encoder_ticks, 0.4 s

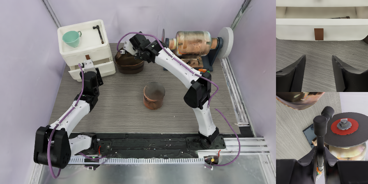R joints 42 123 127 -56 27 -40, 447 -32 227, 71 3 -71, 68 -31 66, 11. L joints -13 66 34 10 -27 -8, 359 294 163, 91 24 -32, 25 -97 -3, 45. Camera -175 30 909, 49 2 -87, -4 -100 -4
2527,3446,3495,1405,2353,1595,11,1900,2795,2435,2167,1744,1960,45

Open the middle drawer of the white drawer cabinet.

2533,3445,3349,1574,2442,1468,0,1931,2840,2399,2262,1789,1967,46
